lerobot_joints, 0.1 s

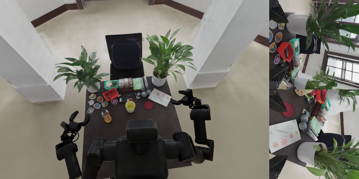R joints 7 -35 -26 -126 -12 57 59, 478 -332 217, 63 52 -58, 63 -77 0, 108. L joints 38 21 45 -115 43 12 -47, 362 436 214, 92 -36 -13, -33 -93 18, 108. Camera -106 32 1323, 51 -2 -86, -4 -100 0
{"right_j1.pos": 7.1, "right_j2.pos": -35.1, "right_j3.pos": -25.8, "right_j4.pos": -126.3, "right_j5.pos": -11.7, "right_j6.pos": 56.6, "right_j7.pos": 59.1, "right_grip.pos": 100, "left_j1.pos": 38.0, "left_j2.pos": 20.6, "left_j3.pos": 44.7, "left_j4.pos": -114.8, "left_j5.pos": 43.1, "left_j6.pos": 12.1, "left_j7.pos": -46.9, "left_grip.pos": 100}

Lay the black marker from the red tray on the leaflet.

{"right_j1.pos": 7.1, "right_j2.pos": -35.1, "right_j3.pos": -25.8, "right_j4.pos": -126.3, "right_j5.pos": -11.7, "right_j6.pos": 56.6, "right_j7.pos": 59.1, "right_grip.pos": 100, "left_j1.pos": 26.7, "left_j2.pos": 28.1, "left_j3.pos": 36.4, "left_j4.pos": -115.0, "left_j5.pos": 51.7, "left_j6.pos": 22.8, "left_j7.pos": -36.0, "left_grip.pos": 100}
